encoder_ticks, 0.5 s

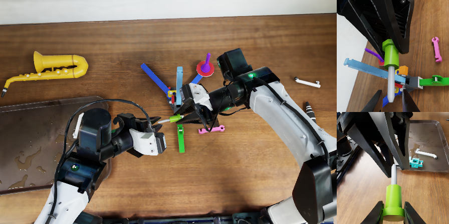R joints 18 96 73 -55 -64 -71, 270 -4 218, -19 89 -42, 98 18 -5, 20. L joints -20 56 34 -7 34 63, 259 57 217, 49 -76 -41, -76 -15 -64, 19. Camera 27 35 890, 36 -1 -93, -4 -100 0
2249,3146,2879,1428,1316,1235,20,1822,2680,2435,1964,2430,2760,19

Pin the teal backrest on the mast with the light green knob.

2127,3276,3046,1221,1300,1050,7,1907,2598,2457,1829,2494,2806,20
